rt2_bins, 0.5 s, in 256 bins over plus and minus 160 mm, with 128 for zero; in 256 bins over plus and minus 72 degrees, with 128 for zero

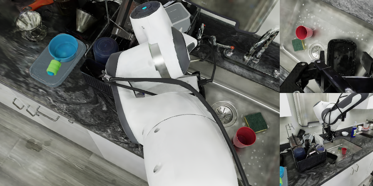R 573 75 221, -10 -41 -91, -28 88 -38, 62. Camera 220 101 1000, 38 12 -92, 32 -95 0

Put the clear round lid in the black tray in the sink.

0 133 202 173 152 148 186 64
